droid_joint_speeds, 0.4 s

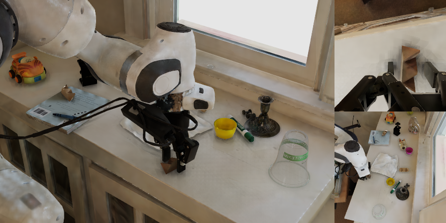R joints -15 -19 -9 -151 -4 133 5, 371 -165 13, 0 0 -100, 43 90 0, 50. Camera -409 -484 696, 77 33 -54, 40 -92 0

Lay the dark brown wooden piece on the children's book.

[0.00, 0.01, 0.00, 0.02, 0.01, -0.02, -0.02, 0.89]
